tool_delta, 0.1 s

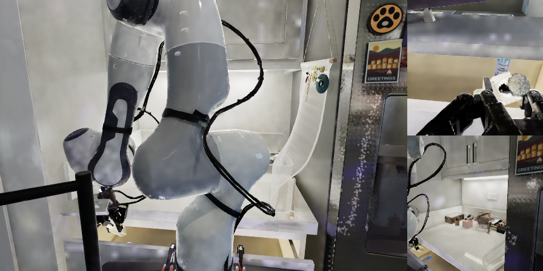R -291 457 694, 15 96 22, -98 12 14, 32. Camera 414, 0 21 98, 100 0 0

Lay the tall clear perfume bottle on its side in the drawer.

R489500539497493500468
